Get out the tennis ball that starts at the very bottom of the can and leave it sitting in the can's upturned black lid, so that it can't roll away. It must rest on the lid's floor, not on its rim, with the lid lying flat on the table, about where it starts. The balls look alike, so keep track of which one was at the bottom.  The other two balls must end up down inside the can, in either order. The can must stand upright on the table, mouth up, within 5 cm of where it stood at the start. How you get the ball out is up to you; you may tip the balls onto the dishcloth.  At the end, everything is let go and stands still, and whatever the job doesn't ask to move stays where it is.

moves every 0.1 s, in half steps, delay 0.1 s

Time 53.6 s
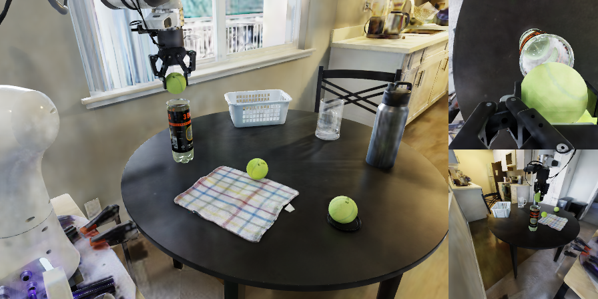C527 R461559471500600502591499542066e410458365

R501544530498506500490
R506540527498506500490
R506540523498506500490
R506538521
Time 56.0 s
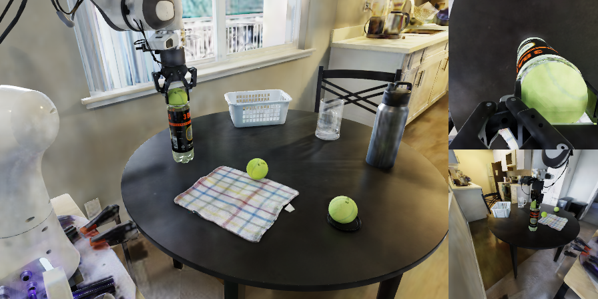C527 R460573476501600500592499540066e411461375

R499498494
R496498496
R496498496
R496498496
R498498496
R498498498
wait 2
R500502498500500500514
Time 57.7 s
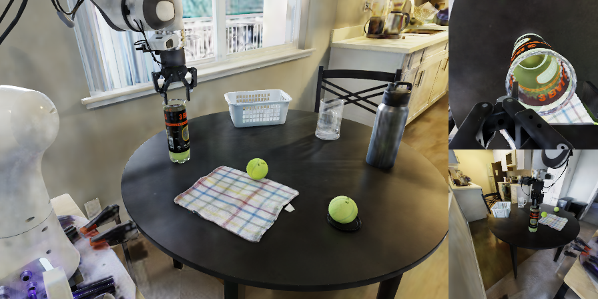C527 R460573475500600500592500540071e411461376

R502514500
R502514502
R502510502
R502506504
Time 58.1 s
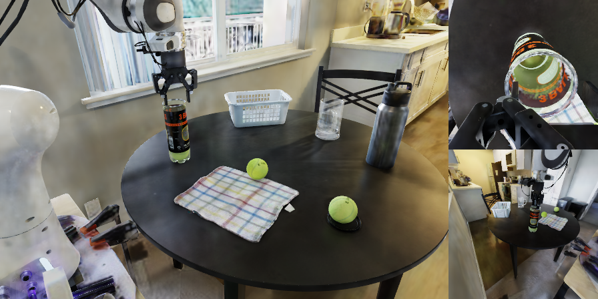C527 R460574475500600499592501540071e411461376

R502502502
hold
hold
hold
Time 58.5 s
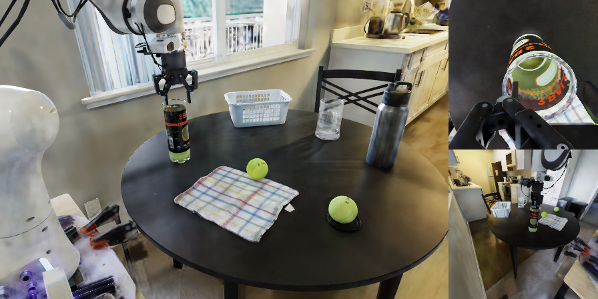C527 R460575476500600500592500539071e411461377

hold
R498498498500498500518
R498498498500498500518
R498498498500500500516
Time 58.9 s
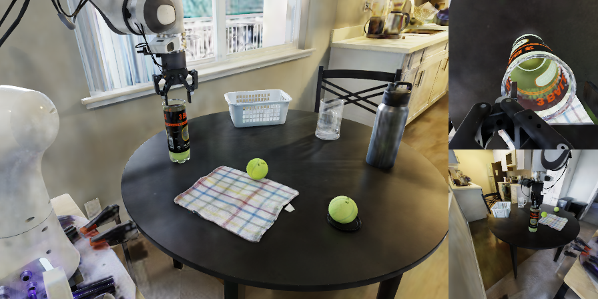C527 R460575476500600500592500540077e411461377

R498498498500500500507
hold
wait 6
R500496498
R500494496
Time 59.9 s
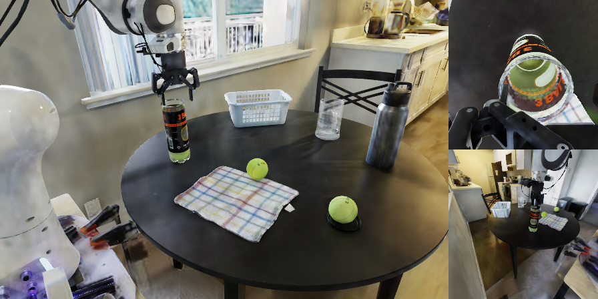C527 R460575475500600500592500540089e411461377

R511484491
R521476486
R540470475
R556468463
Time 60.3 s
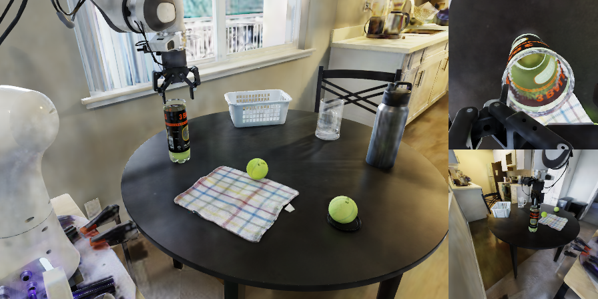C527 R461573475500600501592499540089e411461375

R572484458
R584502457
R588516458
R586526457
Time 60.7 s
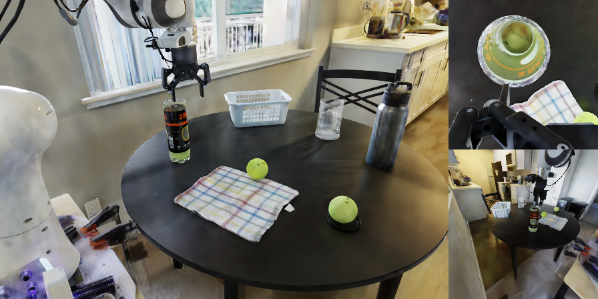C527 R471571470501600502592499540089e413460373

R584534461
R583540467
R585544471
R588546476
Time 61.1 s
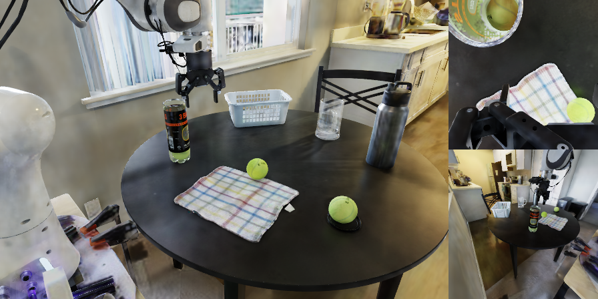C527 R482574462500600501592500540089e415461374

R590550476
R590550478
R592552478
R592554480
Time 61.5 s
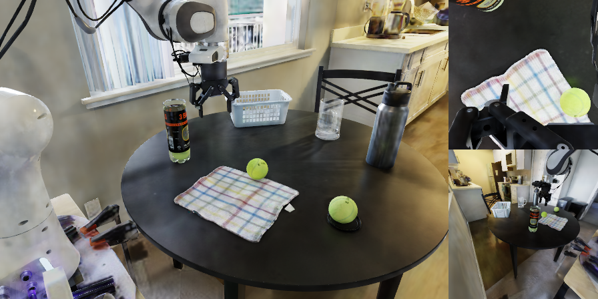C527 R493580456500600501592500540089e418462377

R592556480
R592558480
R590560480
R590564482
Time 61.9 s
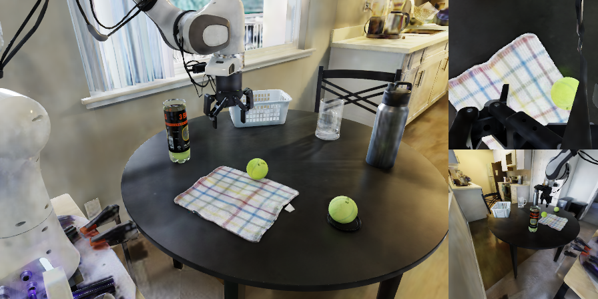C527 R503587450499600501592500539089e423465382

R588566484
R582564485
R569554492
R560548497
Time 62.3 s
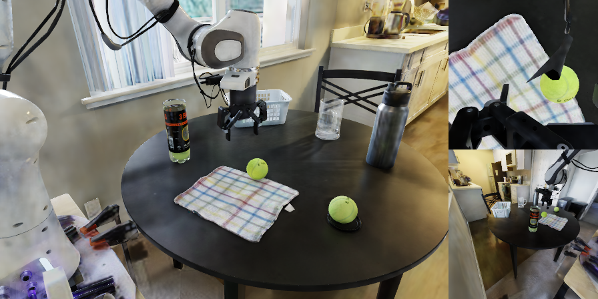C527 R513595445499600501592500539089e428469387

R552540503
R548536504
R542532506
R537530507
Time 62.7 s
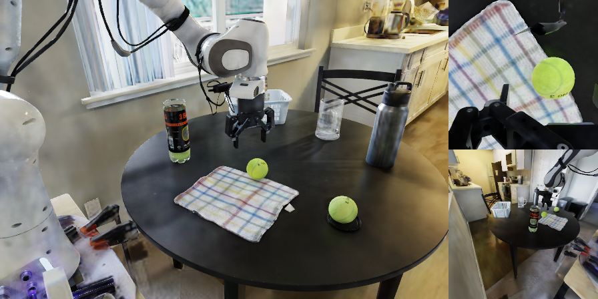C527 R518600443500600500592500539089e431471390

R531524509
R528522506
R526522504
R524522500
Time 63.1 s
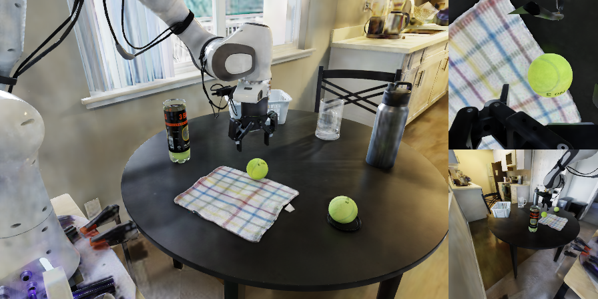C527 R520601442500600500592500539089e432473391

R524522498
R522520502
R520518506
R515516509
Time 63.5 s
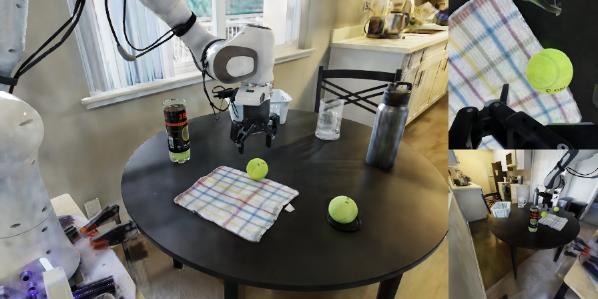C527 R521603440500600500592500539089e433473391

R515514511
R513512511
R513508507
R510504505
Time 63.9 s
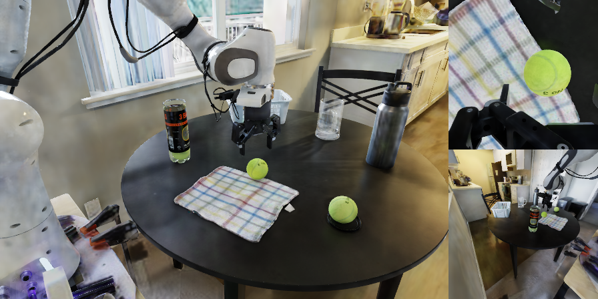C527 R522604441500600500592500540089e434474392

R504500500
hold
R496496498
R496496498
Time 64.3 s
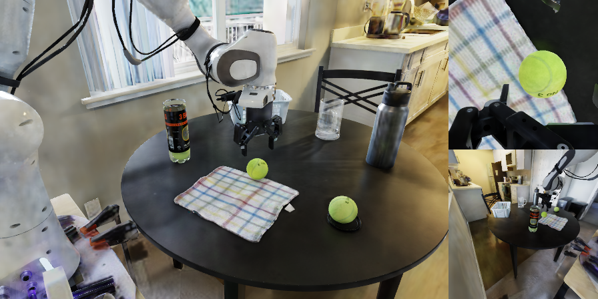C527 R523605442501600500592500540089e435476394

R496496498
R496496498
R496496498
R494496497
R494496497
R494496497
R496508502
R500522504
R499544506
R502562504
R508566505
R512566503
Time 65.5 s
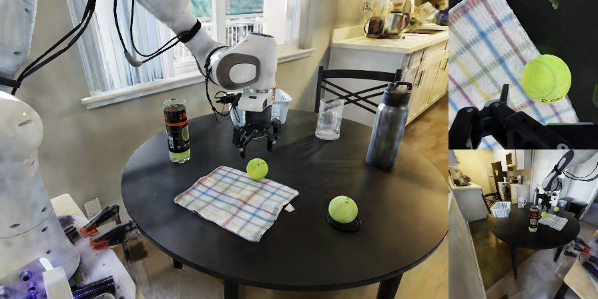C527 R522608442499600500592501540089e436477395

R514558505
R515550507
R515542507
R517532508
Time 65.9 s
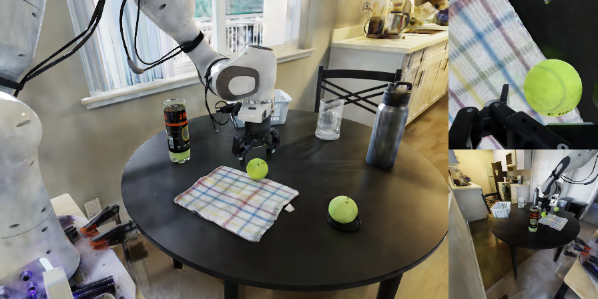C527 R522615442499600499592502540089e438480397

R515530507
R514530505
R514526505
R510522501
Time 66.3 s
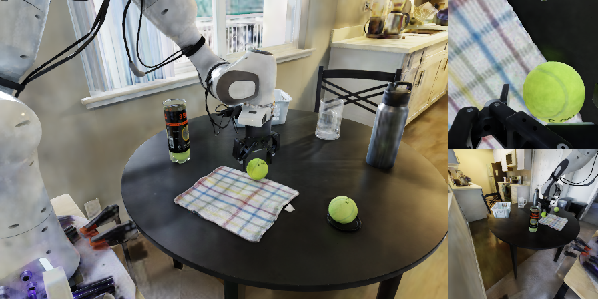C527 R522618442499600500592501540089e439481398

R506518497
R506514499
R506514499
R506514501
R504514500
R504514500
R504514500
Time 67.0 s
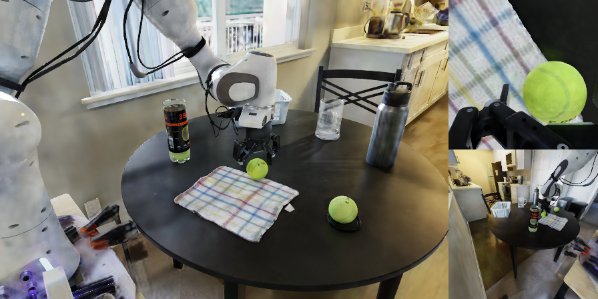C527 R522619441499600499592501540089e439482399

R504514498
R502510498
R500506498
hold
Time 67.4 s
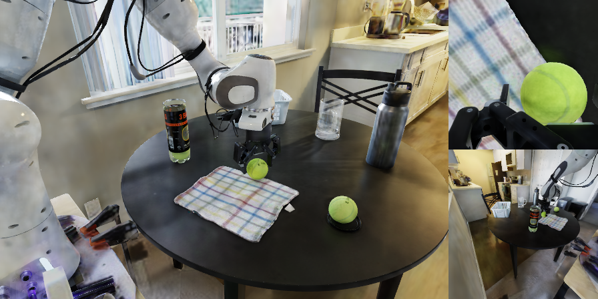C527 R523621441500600499592500540089e440483399

hold
hold
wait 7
R498496500500500500460
R498496500500500500460
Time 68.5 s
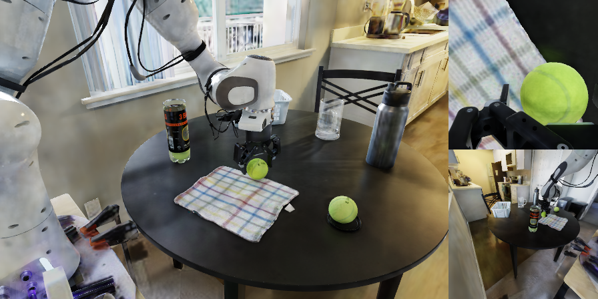C527 R523621441500600499592500540088e440483399

R498496500500500500460
R498496500500500500460
R498498500500500500460
R498498500500500500460
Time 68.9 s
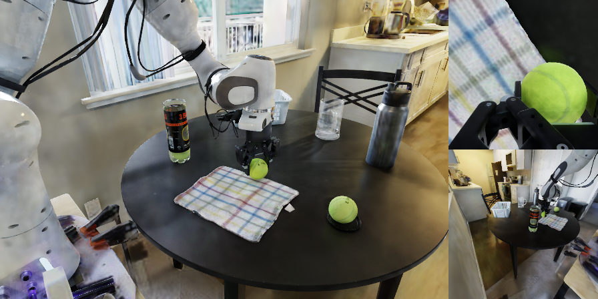C527 R523621441500600500592500540066e440483399

R498498500500500502460
R498498500500500502460
hold
hold
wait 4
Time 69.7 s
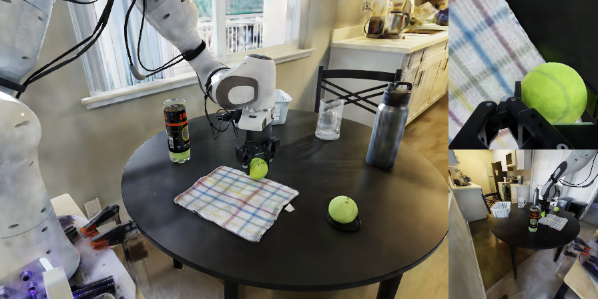C527 R523621442500600500592500540066e440483399

R498498498
R498496498
R497480494
R493466491
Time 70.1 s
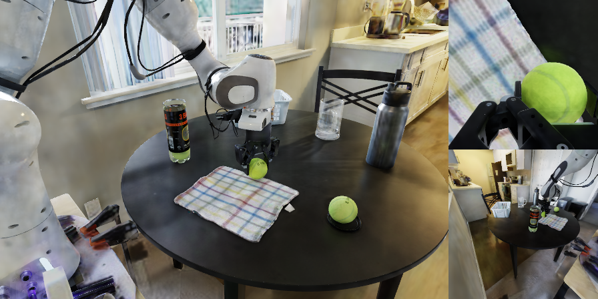C527 R522620441500600500592501540066e440482399

R489440491
R489420493
R484408495
R480402496
